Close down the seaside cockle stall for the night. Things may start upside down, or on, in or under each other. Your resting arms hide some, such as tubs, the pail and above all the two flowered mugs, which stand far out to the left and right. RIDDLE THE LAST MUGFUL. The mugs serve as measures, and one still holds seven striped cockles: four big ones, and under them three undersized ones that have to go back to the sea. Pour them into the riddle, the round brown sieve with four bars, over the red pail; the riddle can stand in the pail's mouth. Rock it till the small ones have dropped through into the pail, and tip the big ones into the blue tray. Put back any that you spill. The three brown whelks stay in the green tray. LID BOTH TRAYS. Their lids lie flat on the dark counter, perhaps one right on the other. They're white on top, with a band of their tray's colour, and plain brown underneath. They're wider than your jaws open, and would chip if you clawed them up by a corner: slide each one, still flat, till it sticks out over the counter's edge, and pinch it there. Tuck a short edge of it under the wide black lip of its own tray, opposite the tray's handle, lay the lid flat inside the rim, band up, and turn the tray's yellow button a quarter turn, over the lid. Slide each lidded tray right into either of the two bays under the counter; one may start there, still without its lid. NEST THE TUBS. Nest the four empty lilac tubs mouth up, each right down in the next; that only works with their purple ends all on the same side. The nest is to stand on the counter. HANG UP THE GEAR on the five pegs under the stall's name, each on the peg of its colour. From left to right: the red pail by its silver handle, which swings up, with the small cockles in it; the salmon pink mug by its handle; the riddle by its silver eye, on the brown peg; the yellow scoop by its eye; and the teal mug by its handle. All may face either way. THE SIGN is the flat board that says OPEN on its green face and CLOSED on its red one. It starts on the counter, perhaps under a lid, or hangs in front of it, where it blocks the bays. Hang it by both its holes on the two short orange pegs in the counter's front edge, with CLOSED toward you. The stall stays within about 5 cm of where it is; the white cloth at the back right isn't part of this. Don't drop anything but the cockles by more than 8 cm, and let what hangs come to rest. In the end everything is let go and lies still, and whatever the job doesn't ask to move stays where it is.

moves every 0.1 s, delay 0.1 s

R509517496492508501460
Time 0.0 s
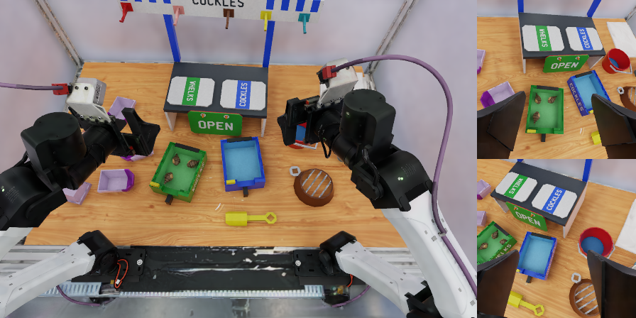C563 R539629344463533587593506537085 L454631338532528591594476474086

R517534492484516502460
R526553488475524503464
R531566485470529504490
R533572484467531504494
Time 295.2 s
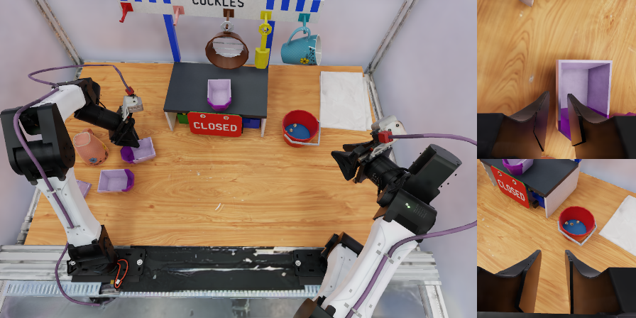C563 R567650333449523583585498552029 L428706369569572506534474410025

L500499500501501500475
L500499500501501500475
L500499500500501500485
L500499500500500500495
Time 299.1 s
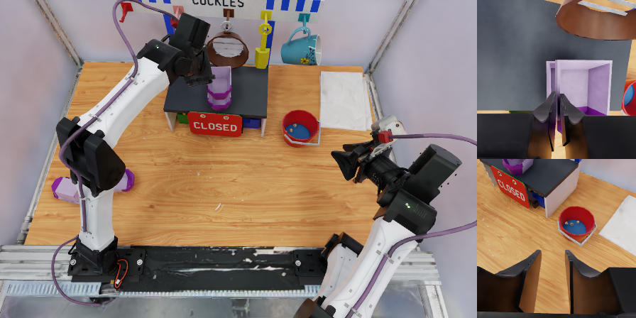C563 R567650333449523583585498552029 L486662397517572568597474504006

L501498498
L501498498
L501498498
L501498499
L500498499
L501499498
L500501498
L500501498
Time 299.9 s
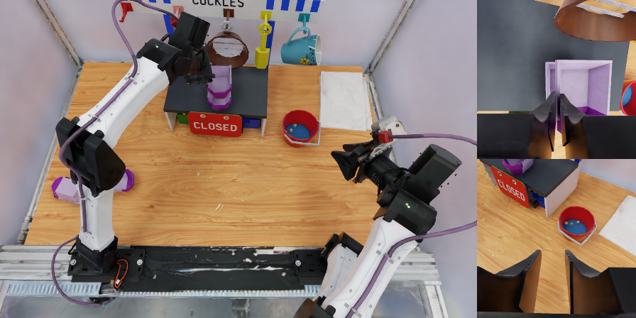C563 R567650333449523583585498552029 L486661397517571568596474503006

L500501498
L500501498
hold
hold
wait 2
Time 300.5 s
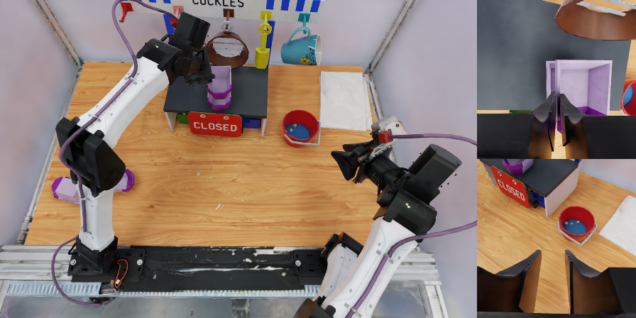C563 R567650333449523583585498552029 L486661396517572568597474503005

hold
L500505501501498500495
L500510503503496501495
L499515503502496501495
L499516502502497501495
L499509503503497500495
L500503503504498499495
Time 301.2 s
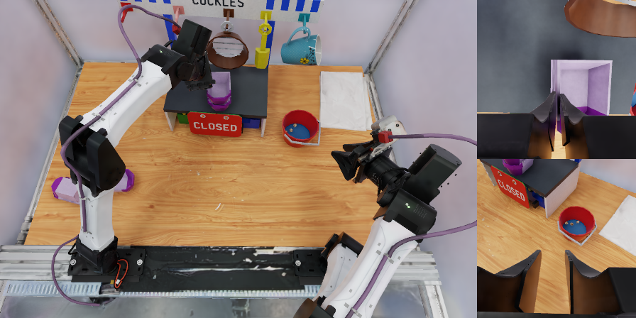C563 R567650333449523583585498552029 L485667396515574566597476505005

L499501502504498499495
L498500502504498499495
L498500500504498500495
L499499500503498500495
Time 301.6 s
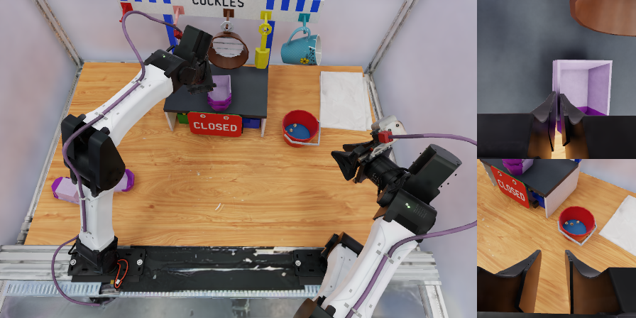C563 R567650333449523583585498552029 L485671397514573566597476505006

L498499499503498500495
L497499499
L497499499
L497499499
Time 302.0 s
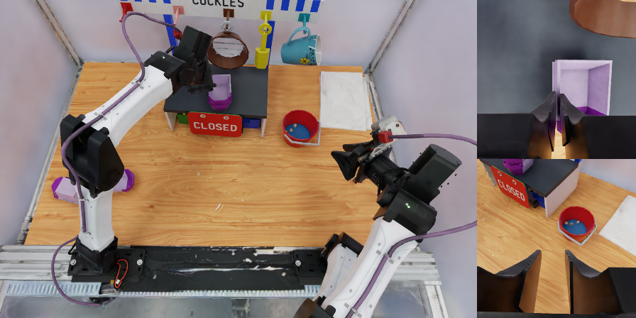C563 R567650333449523583585498552029 L485670397515572567597475505006

L497499499
L497500498
L497499498
L497499498
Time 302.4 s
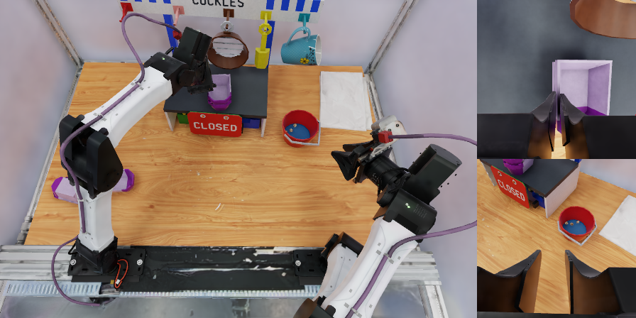C563 R567650333449523583585498552029 L485670397515572568597475506006

L498500499
hold
hold
L500497499
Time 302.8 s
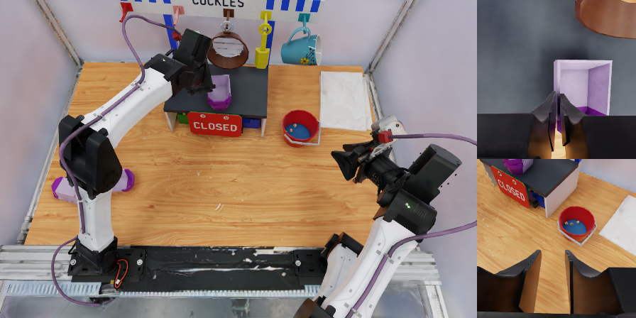C563 R567650333449523583585498552029 L484671397513571569597476507006

L500497499
L500497499
L500497499
L500498499
L500497499
L500498499
L500498499
L501498500
L501498500
L501498501
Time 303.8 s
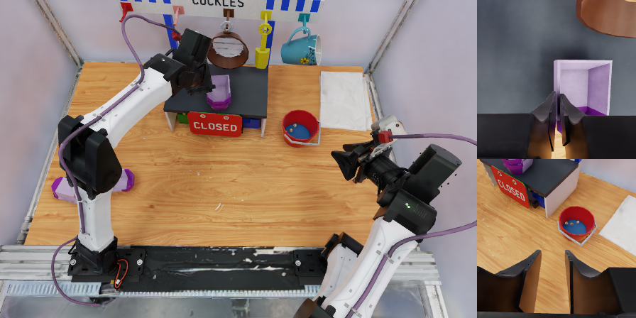C563 R567650333449523583585498552029 L484671397513572568597476507006

L501498501
L501498501
L501498501
L501498501500501500521
L501498501500501500521
L501498501500501499519
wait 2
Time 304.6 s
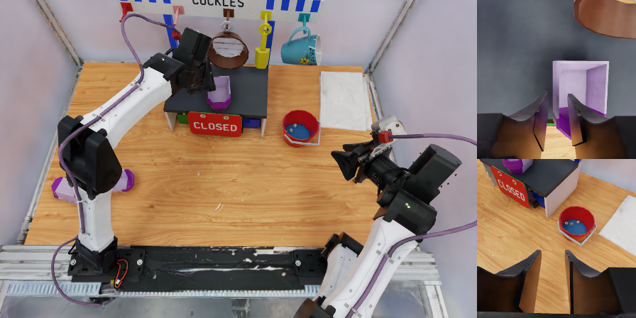C563 R567650333449523583585498552029 L484670397513571569597476507025

hold
hold
hold
hold
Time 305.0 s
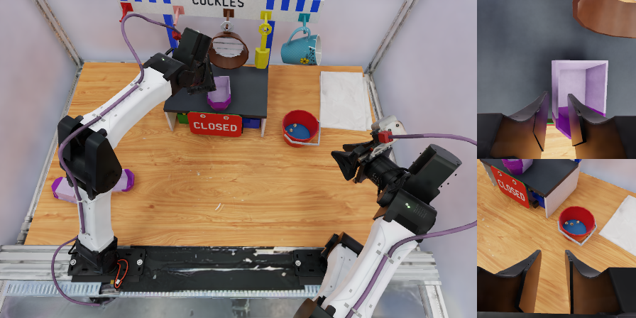C563 R567650333449523583585498552029 L485670397514572568597475506025

L497492493499500501500
L494483486498499503500
L490472481500499503500
L486464479503499503500
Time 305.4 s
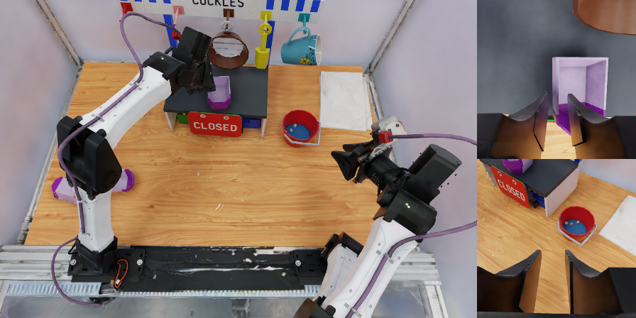C563 R567650333449523583585498552029 L484669395514573567597476506025

L478478473504499506510
L470497470504498509510
L468517471502498511508
L469528474501498512500
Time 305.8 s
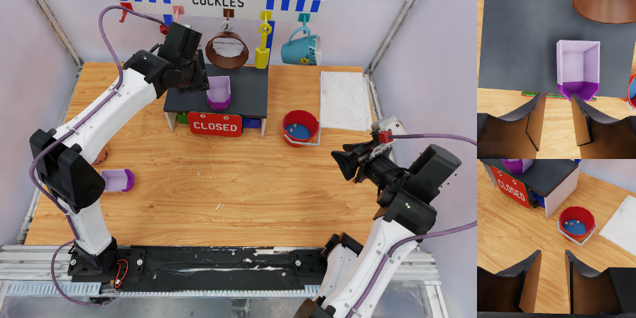C563 R567650333449523583585498552029 L479659386513570570597477505035

L472527478501498511500
L471527476501498511500
L478518483502499509500
L477517482502499509500
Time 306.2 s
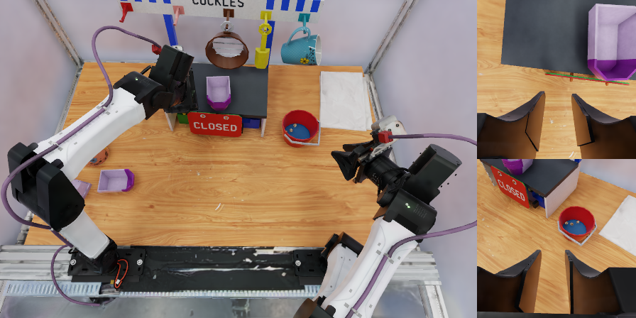C563 R567650333449523583585498552029 L471666376506572569599486506035

L475519480502499510500
L470527473501498512500
L475522479501498510500
L475520480501498510500
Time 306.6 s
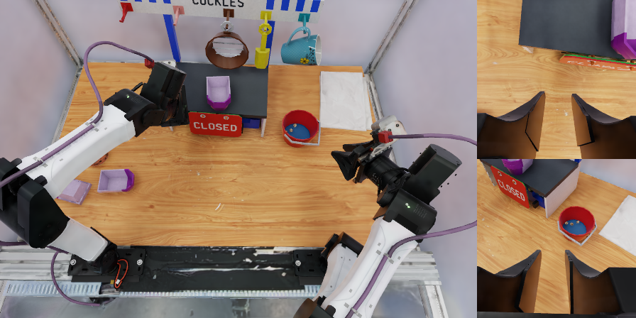C563 R567650333449523583585498552029 L464670368502572569600492505035

L474521480501498510500
L469528473500498512500
L474524479500499511500
L474522479500499511500
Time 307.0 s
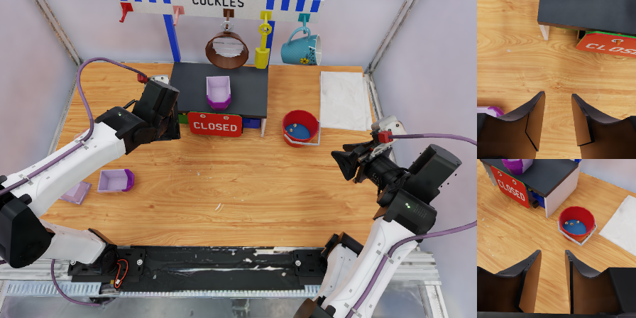C563 R567650333449523583585498552029 L458674360497572569600499506035

L473522478500498511500
L468528471499498513500
L473523477499498511500
L472522477500498511500
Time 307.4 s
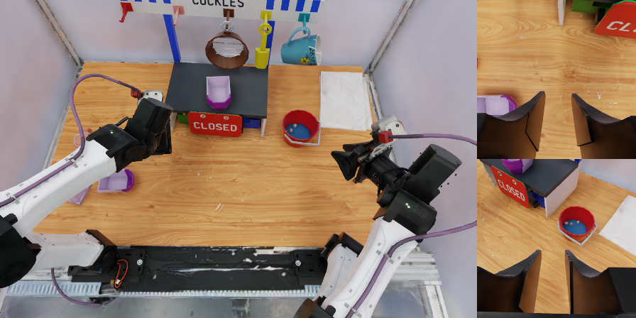C563 R567650333449523583585498552029 L452678352493572569600505505035

L470524476499498512500
L466530469498498514500
L471525475498498513500
L470524474498498513500
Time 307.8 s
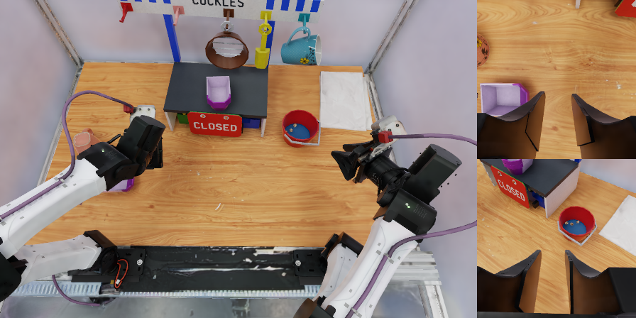C563 R567650333449523583585498552029 L445683344489571570599510505035

L468526472498498514500
L465529468497499514500
L471524475497499513500
L474524481497498512500
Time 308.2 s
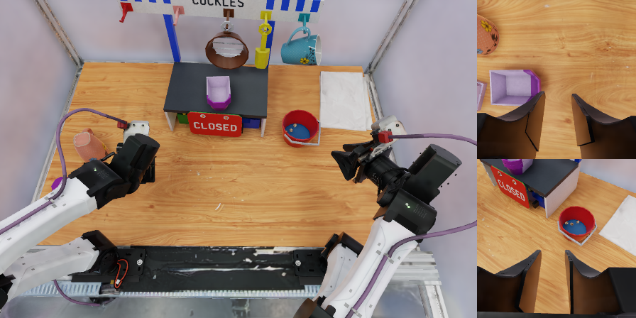C563 R567650333449523583585498552029 L439687337486569571599515505035

L477527486497498511500
L477530486497499511500
L479526489498499509500
L484518494500499507500
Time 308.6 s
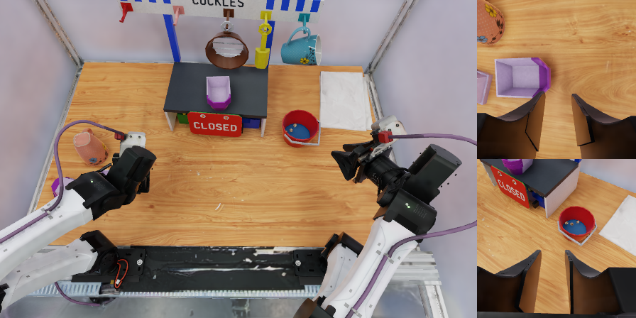C563 R567650333449523583585498552029 L435692332483570570598519504035

L487516498499498507500
L488517500498498507500
L488519501498498507500
L487522501497497507500
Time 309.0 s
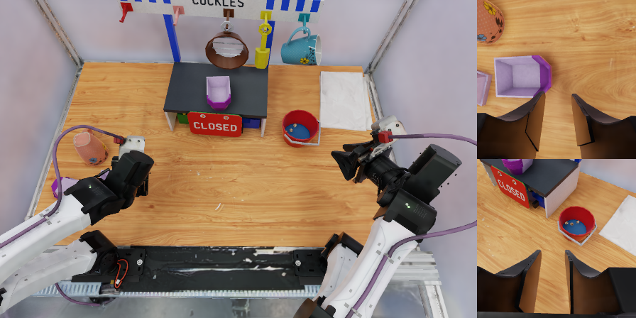C563 R567650333449523583585498552029 L434693331484569571598520503035

L487522501497498507500
L488521501497498507500
L489518499497498506500
L491516498497498506500
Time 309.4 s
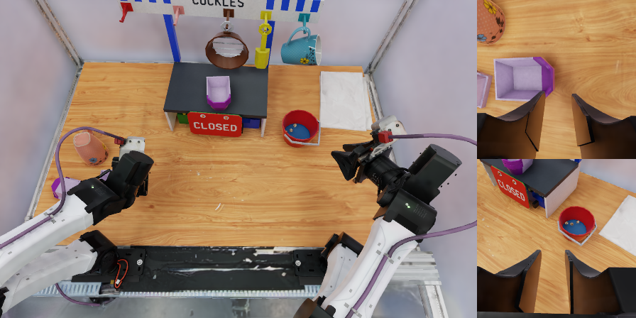C563 R567650333449523583585498552029 L433696332482569571598521504035

L491514497497498505500
L491514497496498506500
L491514496496498506500
L490514496496498506500
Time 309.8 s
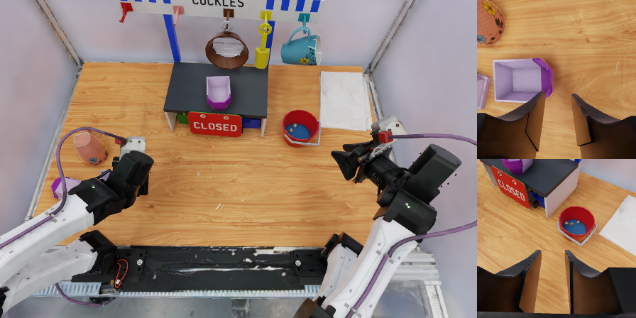C563 R567650333449523583585498552029 L433696333482568571598521504035

L491512497497498505500
L492507498499499504500
L496501500
L498499501
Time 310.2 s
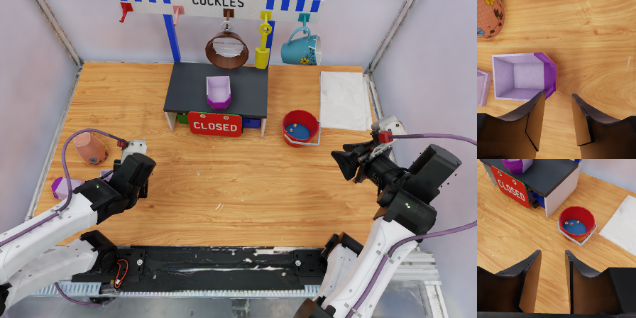C563 R567650333449523583585498552029 L431700332478570568597525504035

hold
hold
hold
hold
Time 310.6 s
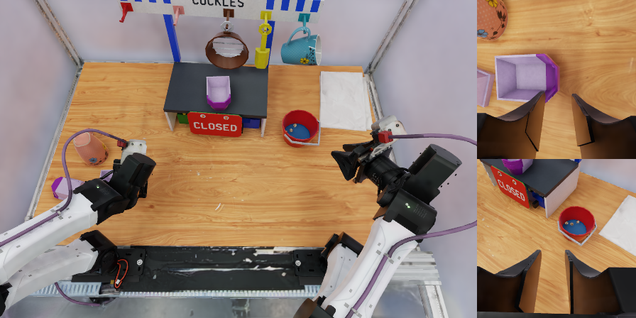C563 R567650333449523583585498552029 L431700332478569568596527505035

L500504506500500499500
L499507512501500498500
L499510515
L502510515501502498500
L507506512501503497500
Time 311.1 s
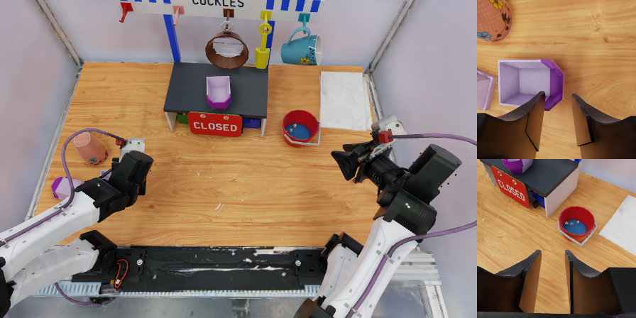C563 R567650333449523583585498552029 L428702334475569568596528508035

L507506509501503497486
L505507507500503497486
L502509505498502497490
L501510504497502498500
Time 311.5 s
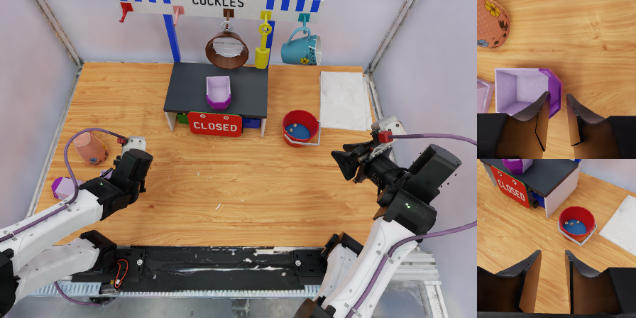C563 R567650333449523583585498552029 L428703337475568569596528507022

L502510504498502498500
L504508503498502498500
L505506501498502497500
L506503501499502497500
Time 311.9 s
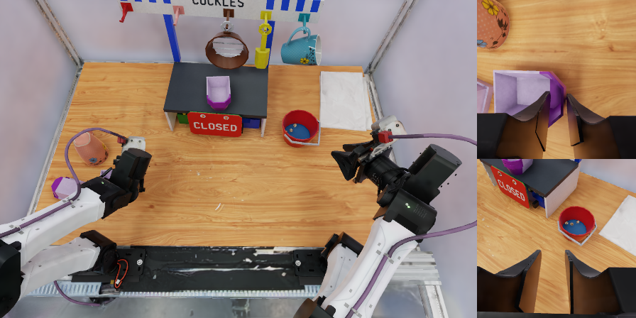C563 R567650333449523583585498552029 L427705338474568568596529508022

L506502501499502497500
L505502501499502497500
L505502500499502497500
L504502500499502498500
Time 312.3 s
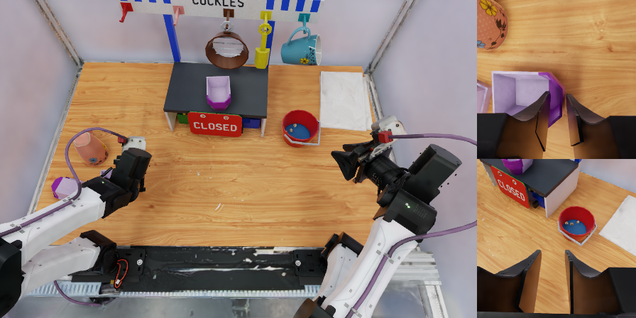C563 R567650333449523583585498552029 L427706338475569568596528507022

L503501500
L502501500
hold
hold
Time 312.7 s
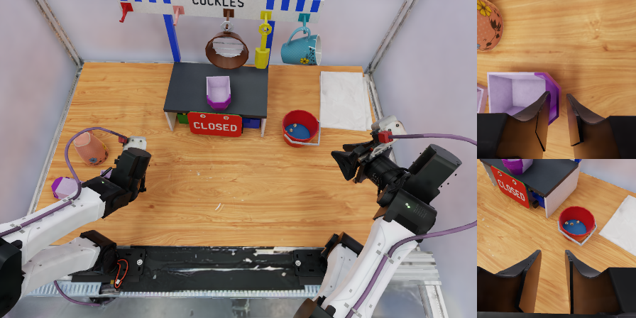C563 R567650333449523583585498552029 L428706338477570568596526505022

hold
hold
L500500500500500500478
L500500500500500500478
L500500500500500500486
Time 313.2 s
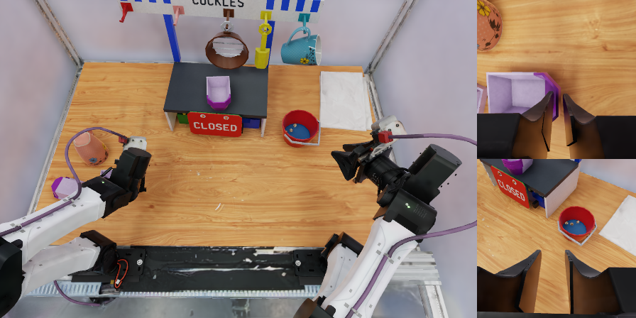C563 R567650333449523583585498552029 L428706338477570568596526505010

L500500500500500500495
L499500500500499500495
L499500500500499500495
L497490494497500502495
L494479488494501503495
L503460494494506503495
L515442504497512500495
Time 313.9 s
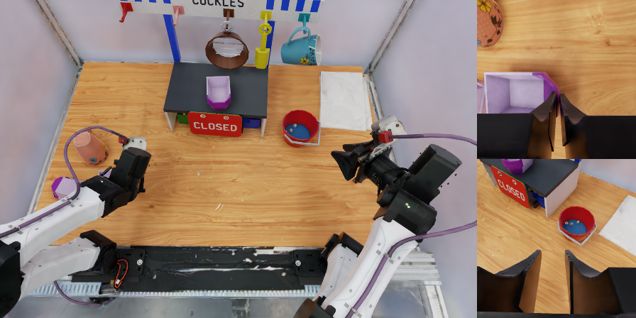C563 R567650333449523583585498552029 L428704336477572566596528504006

L532437518500522499495
L544441523500531499495
L550448524499536500495
L553452524498539501495
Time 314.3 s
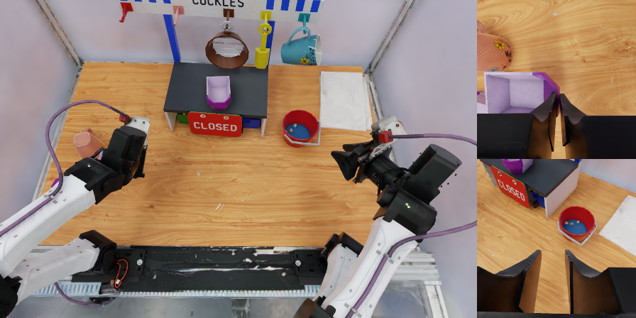C563 R567650333449523583585498552029 L436686344490570571596525488006

L554453524498540501495
L555452524499541500495
L558453524500542500495
L560455524500544499495
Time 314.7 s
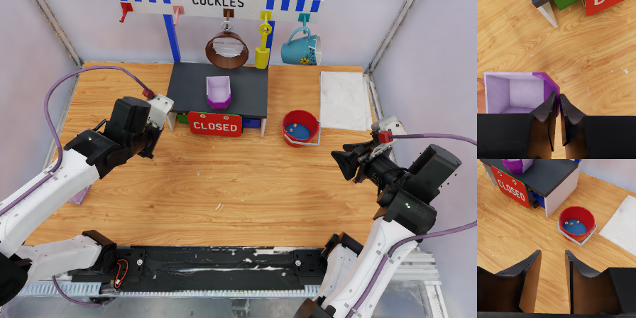C563 R567650333449523583585498552029 L451672353515571569586525456006

L562460524500546499495
L562464523499547499495
L562470522499548499495
L560475520498548499495
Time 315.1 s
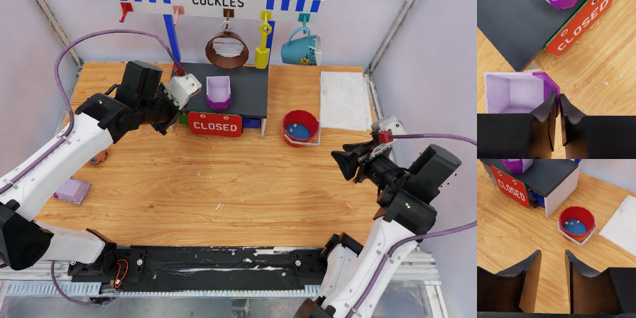C563 R567650333449523583585498552029 L468662364540572557562525426006

L559478521499548498495
L559479521499547498495
L555483522501540497495
L551488522503533496495
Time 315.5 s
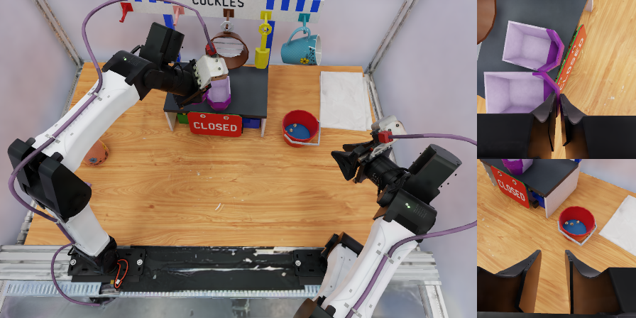C563 R567650333449523583585498552029 L486656377560572536527525407006

L534501509502521497495
L522508499500513498495
L512505490499507498495
L509498491500505497495
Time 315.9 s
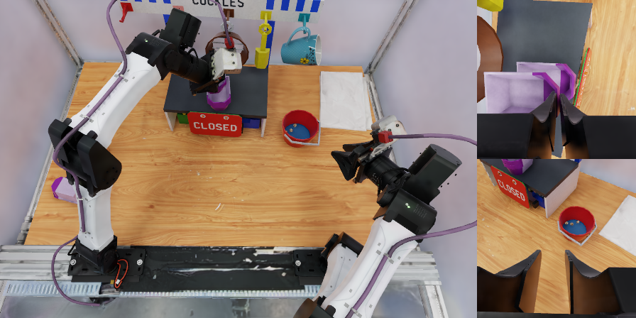C563 R567650333449523583585498552029 L494659384565571527511526404006

L509495492500505497495
L510491493501505496495
L510489493501504496495
L510489493501504496495
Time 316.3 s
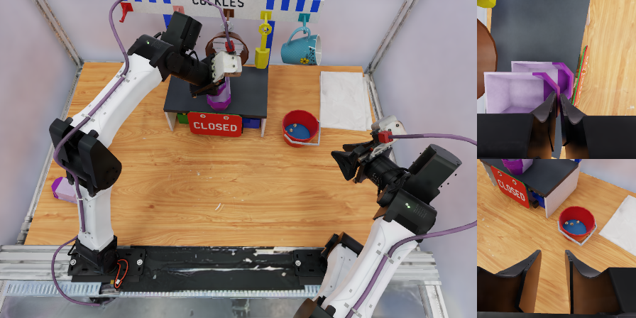C563 R567650333449523583585498552029 L494660384564572525510525404006

L509489494501504496495
L506490496501503497495
L503491499501501497495
L501491500
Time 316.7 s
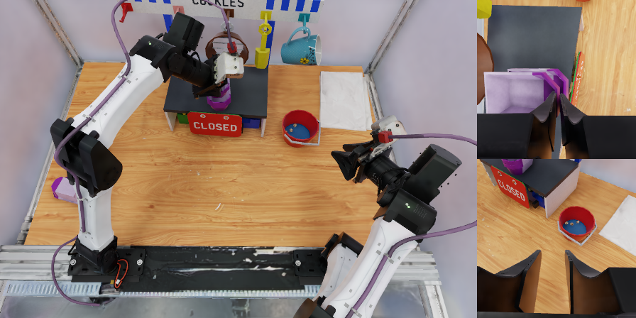C563 R567650333449523583585498552029 L497660382567571522507524403006

L500492501
L499493501
L499494501
L499495500
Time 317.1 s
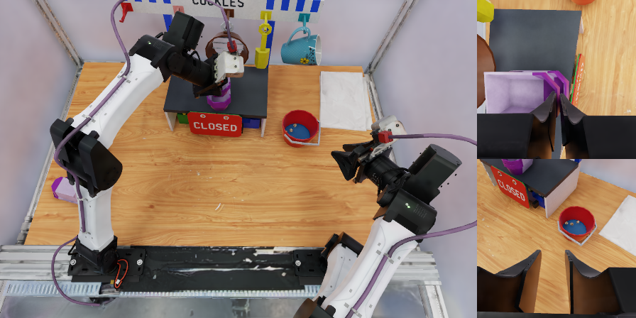C563 R567650333449523583585498552029 L497659382568570522507525403006

L499496500
L499497500
L499497500
L499498499
L499498499
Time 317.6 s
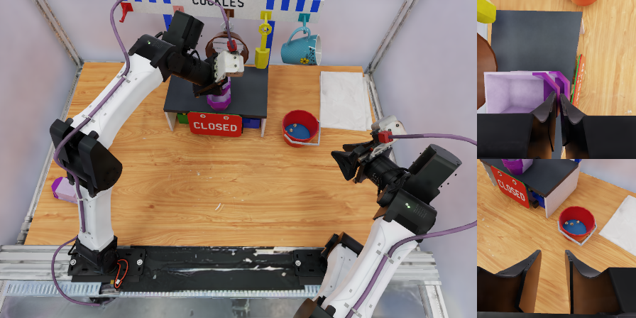C563 R567650333449523583585498552029 L497658382568570523507525403006

hold
hold
L499503500
L500503500
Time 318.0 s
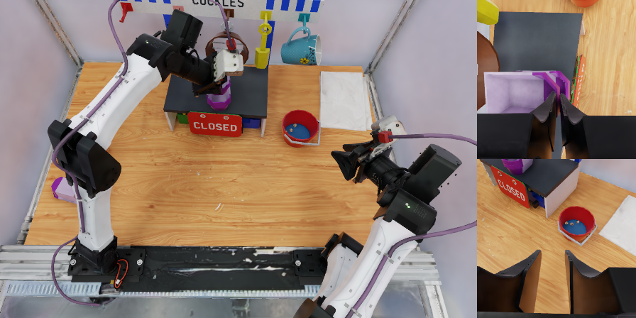C563 R567650333449523583585498552029 L497657382568569524507526404006

L500503500
L500503500
L500507501
L501512501
L502517500
L501521499
L501515499
L501511499
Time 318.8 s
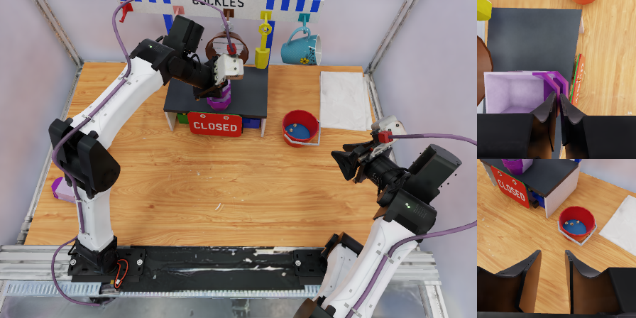C563 R567650333449523583585498552029 L497662382568570523507525403006

L501508500
L500510499
L500509499
L500511499499499501495
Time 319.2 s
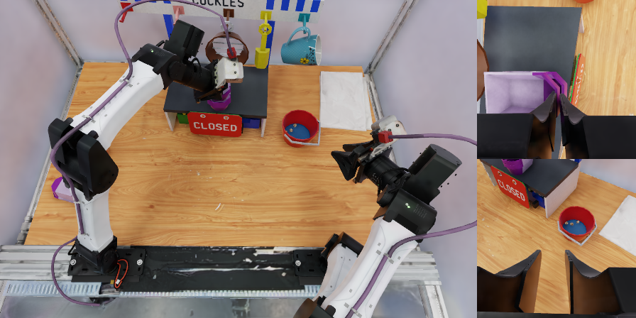C563 R567650333449523583585498552029 L497664382568569523507525404006

L500512498
L499512498
L499511497
L499507498
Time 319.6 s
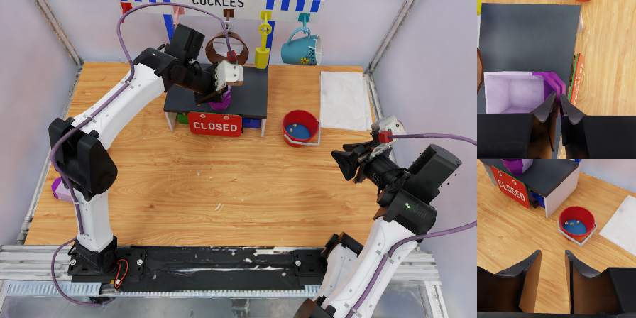C563 R567650333449523583585498552029 L497666382568569523508524403006

L499504499
L499503499
L499504498
L499504498
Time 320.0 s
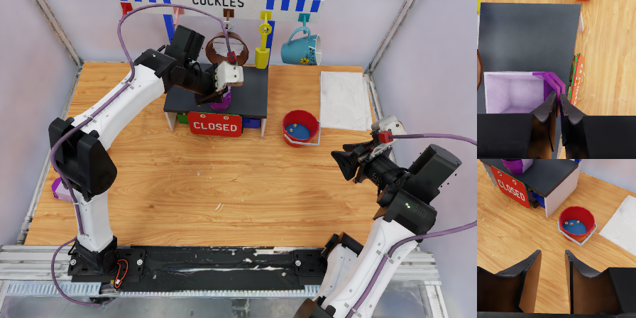C563 R567650333449523583585498552029 L497667382569569523508525403006

L499504499
hold
hold
hold
